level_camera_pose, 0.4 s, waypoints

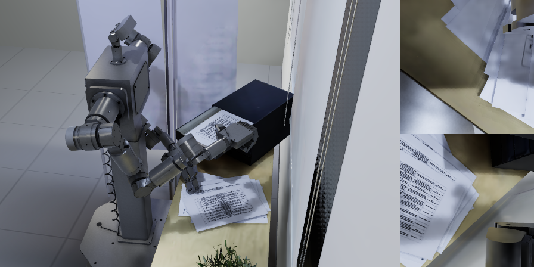R 152 1071 1477, -4 94 34, -96 5 -27, 94, tips -59 -42 149, -89 -149 147, -64 -168 144, -6 -90 64. L -88 1348 1564, -11 99 -4, 83 7 -55, 95, tips -60 62 142, -80 167 130, -60 197 128, -11 105 32. Camera 1374, 0 56 83, 100 0 0
R538768619496594534404505473094t500500500i500500500m500500500r500500500 L478837641489599496583507445095t500500500i500500500m500500500r500500500

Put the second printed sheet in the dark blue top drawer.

R522814602477597511406481472096 L478837641489599496583507445096
